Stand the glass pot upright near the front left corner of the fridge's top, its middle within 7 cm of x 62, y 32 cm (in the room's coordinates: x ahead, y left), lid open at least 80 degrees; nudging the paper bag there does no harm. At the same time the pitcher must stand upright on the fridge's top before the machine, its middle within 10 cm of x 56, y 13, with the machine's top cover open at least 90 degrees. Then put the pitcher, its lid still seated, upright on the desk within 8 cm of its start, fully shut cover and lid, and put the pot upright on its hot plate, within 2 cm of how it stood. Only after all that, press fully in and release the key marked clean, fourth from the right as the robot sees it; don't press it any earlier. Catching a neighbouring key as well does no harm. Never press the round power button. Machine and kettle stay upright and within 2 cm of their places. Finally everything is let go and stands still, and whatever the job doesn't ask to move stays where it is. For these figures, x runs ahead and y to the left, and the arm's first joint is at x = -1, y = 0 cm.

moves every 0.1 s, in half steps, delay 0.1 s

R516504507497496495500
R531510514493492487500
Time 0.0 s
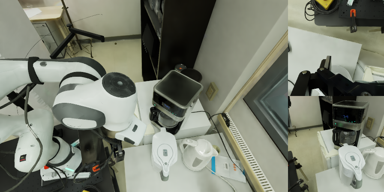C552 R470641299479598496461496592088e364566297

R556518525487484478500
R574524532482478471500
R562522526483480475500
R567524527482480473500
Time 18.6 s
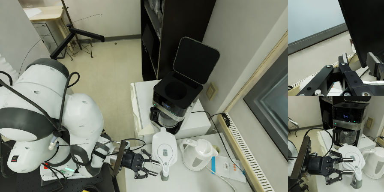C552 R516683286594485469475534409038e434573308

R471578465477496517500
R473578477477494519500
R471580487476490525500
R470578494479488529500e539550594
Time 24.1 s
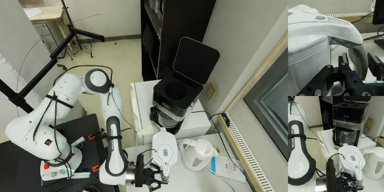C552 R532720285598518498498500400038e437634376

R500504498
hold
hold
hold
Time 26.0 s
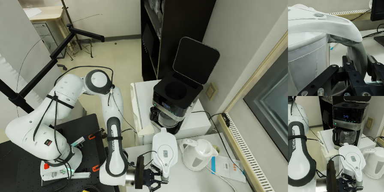C552 R532722284598519497495510401025e438634375

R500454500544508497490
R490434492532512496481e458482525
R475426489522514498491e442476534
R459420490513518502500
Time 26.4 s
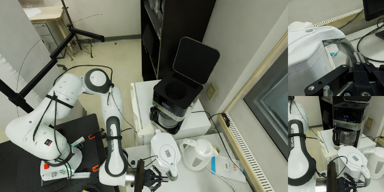C552 R532716281598517493489528405000e436632376

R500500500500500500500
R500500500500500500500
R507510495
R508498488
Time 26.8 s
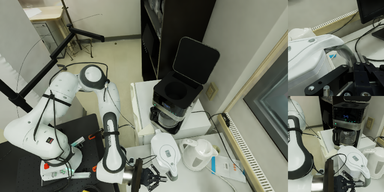C552 R529714281598519491486530406000e433631378

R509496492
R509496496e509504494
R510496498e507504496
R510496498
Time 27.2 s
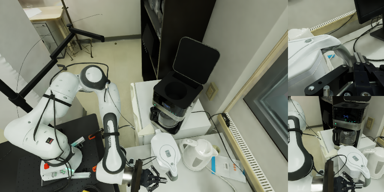C552 R529714280598519490485530406000e433631378

R508496500
R506496501
R504496501
R502496502
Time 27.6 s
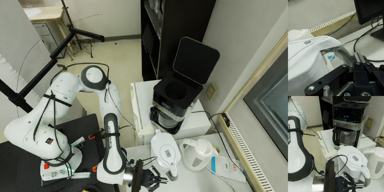C552 R530714280598518491485531406000e434631377

hold
hold
hold
hold
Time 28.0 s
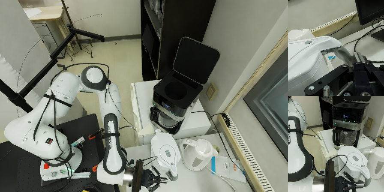C552 R530714280598518491486530406000e434631377

hold
hold
R502500502498494498538
R504502501493488497538
R506508499489478494533e501588506
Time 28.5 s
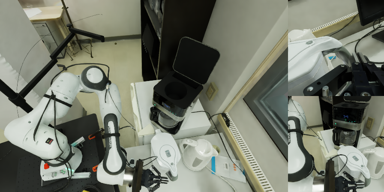C552 R531713281598516493489529405014e435634377

R505516497484472493524e506616501
R503524495480466492514
R505530495480464492500
R505532493482464491500
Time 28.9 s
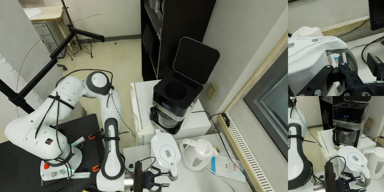C552 R532713282599512508505519402039e437645376

R507532493482464491500
R509530494482462489500e546596444
R509528496480462490500e550582435
R509526494482466489500
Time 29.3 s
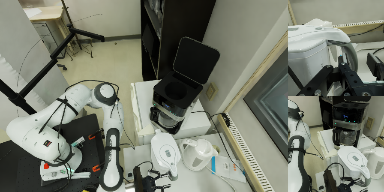C552 R533715282596508526525508404039e442659370

R509524496484470491500
R508520500489480496500e527534460
R507514503494488499500e514518477
R505510505498494500500
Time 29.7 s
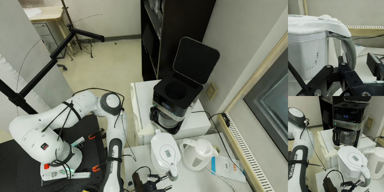C552 R534717280593506536536500407039e447666363

R504506507
R503506505
R501506504
R500506502
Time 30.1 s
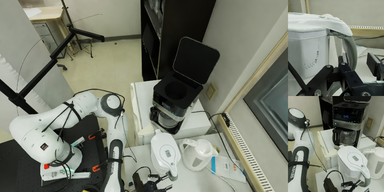C552 R534718281593506537537500407039e447667363

hold
hold
hold
hold
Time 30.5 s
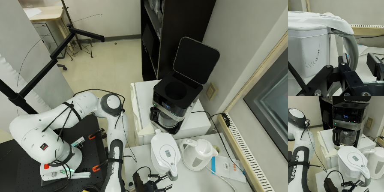C552 R534718281592507538538500407039e448667363

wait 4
R503502504
R503504505
R506508511
R509514515e507480503
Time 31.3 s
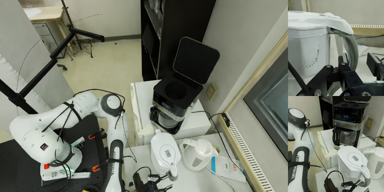C552 R535719282592506538538500408039e448667362

R516514517e507478503
R524512516
R531506512
R538504509502506500500
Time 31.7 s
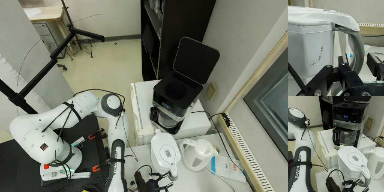C552 R537721285591507541541500409039e448666362

R542502504500508502500
R541500502500508502500
R533500502500508500500
R529500500500508500500
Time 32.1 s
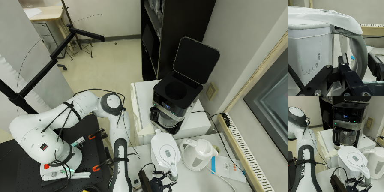C552 R542720287591507541541500409039e448665362

R524500499500508500500
R524500497500508502500
R520500496500508502500
R520500498502508502500
